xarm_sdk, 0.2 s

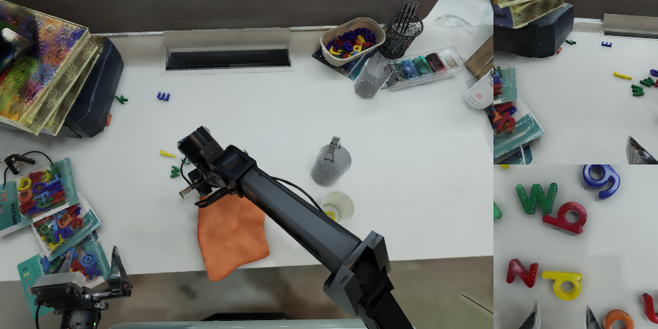R 421 78 46, 33 20 -92, 52 -86 0, 30. L 241 306 117, 98 3 -20, 3 -100 3, 88. Camera 158 11 755, 37 -3 -93, -6 -100 0
right.set_servo_cartesian([420.8, 77.8, 45.8, -179.9, -23.0, 31.1])
right.set_gripper_position(286)
left.set_servo_cartesian([240.8, 306.0, 116.7, 171.9, -78.2, 10.0])
left.set_gripper_position(850)

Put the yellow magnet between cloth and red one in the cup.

right.set_servo_cartesian([423.6, 79.0, 34.6, -179.9, -23.2, 30.9])
right.set_gripper_position(288)
left.set_servo_cartesian([240.8, 306.0, 117.0, 171.7, -78.3, 10.1])
